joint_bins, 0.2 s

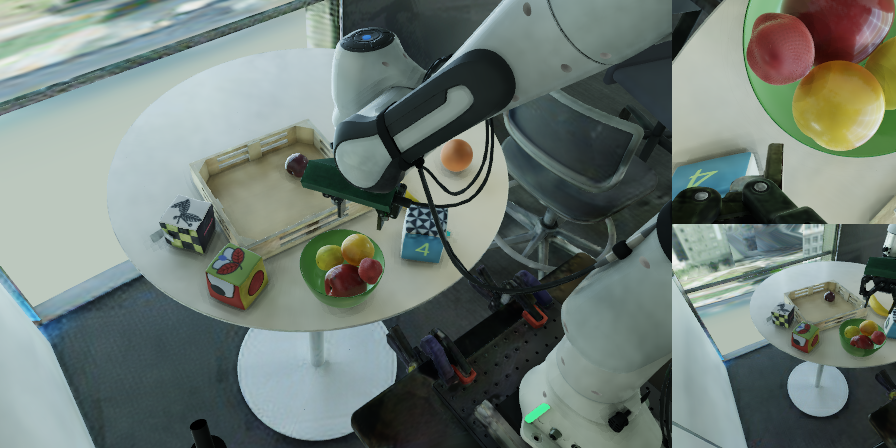R joints -1 -8 16 -151 2 142 72, 409 106 166, 0 -1 -100, 85 53 -1, 68. Camera -72 493 879, 53 -37 -76, -57 -82 0

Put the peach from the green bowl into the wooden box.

127 130 128 127 128 131 134 198
